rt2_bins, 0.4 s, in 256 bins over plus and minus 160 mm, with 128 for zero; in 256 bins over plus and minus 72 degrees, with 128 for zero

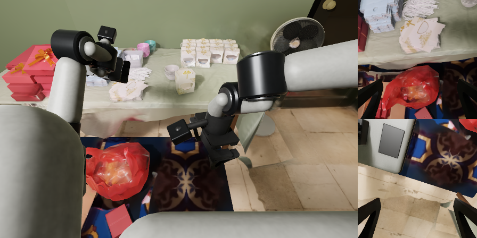R 330 -13 188, -5 13 -99, 95 31 -1, 89. L 593 284 264, 74 13 -66, -2 -98 -21, 90. Base. Camera 65 59 566, 71 0 -70, 0 -100 0

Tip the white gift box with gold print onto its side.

0 128 128 128 128 128 128 1 128 128 128 128 128 128 1 145 128 128
